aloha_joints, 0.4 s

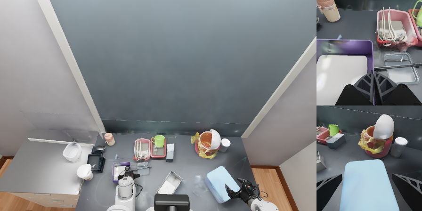R joints 5 49 -30 -121 50 8 34, 265 -411 229, 76 31 -57, 39 -92 1, 89. L joints 116 -90 -96 -125 -7 58 5, 362 257 92, 64 8 -77, 13 -99 0, 2. Camera -61 47 1329, 65 2 -76, 3 -100 1
[2.025, -1.566, -1.671, -2.177, -0.127, 1.011, 0.091, 0.03, 0.091, 0.863, -0.529, -2.114, 0.873, 0.148, 0.586, 0.99]

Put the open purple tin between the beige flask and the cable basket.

[1.937, -1.509, -1.678, -2.112, -0.168, 1.037, 0.091, 0.00, 0.091, 0.863, -0.529, -2.114, 0.873, 0.148, 0.586, 0.99]
